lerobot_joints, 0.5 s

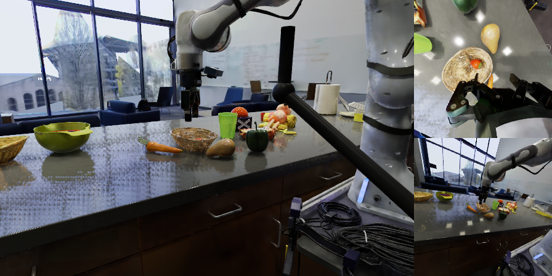R joints 22 10 10 -115 -1 123 -7, 490 306 127, -3 -1 -100, -62 78 1, 88. Camera -225 815 279, 76 -61 -24, -63 -78 0
{"j1.pos": 21.8, "j2.pos": 9.9, "j3.pos": 10.4, "j4.pos": -115.0, "j5.pos": -1.3, "j6.pos": 123.0, "j7.pos": -6.6, "grip.pos": 100}

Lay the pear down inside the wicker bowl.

{"j1.pos": 20.9, "j2.pos": -2.7, "j3.pos": 10.2, "j4.pos": -131.6, "j5.pos": 1.5, "j6.pos": 129.1, "j7.pos": -12.5, "grip.pos": 100}
